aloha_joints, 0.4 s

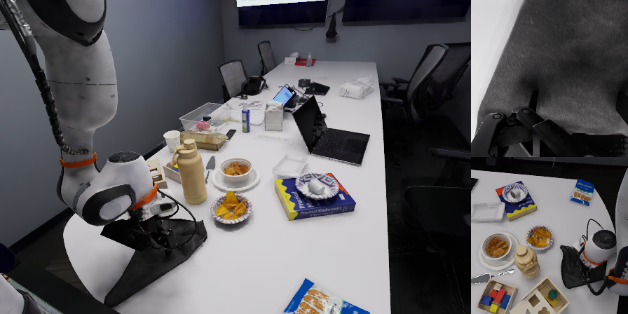R joints 3 38 9 -155 24 195 -14, 336 46 13, 0 0 -100, 1 100 0, 80. Camera 22 -399 620, 77 38 -52, 41 -91 -6
[0.057, 0.656, 0.164, -2.701, 0.423, 3.398, -0.238, 0.92]

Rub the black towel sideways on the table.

[-0.139, 0.681, 0.134, -2.713, 0.301, 3.417, -0.338, 0.92]
